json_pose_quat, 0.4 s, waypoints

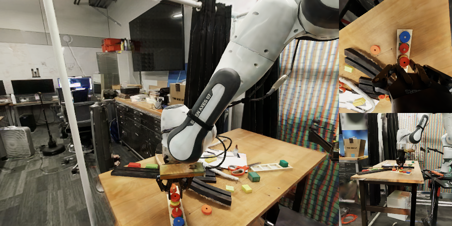R 495 80 56, -1 -1 -100, 61 79 -1, 36. Camera 130 459 508, 69 -68 -24, -70 -71 -2
{"arm": {"position": [0.495, 0.080, 0.056], "rotation": [0.002, -0.323, -0.946, 0.004], "gripper": 0.036}}

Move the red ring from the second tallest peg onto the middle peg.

{"arm": {"position": [0.496, 0.079, 0.052], "rotation": [-0.001, -0.323, -0.946, 0.000], "gripper": 0.000}}
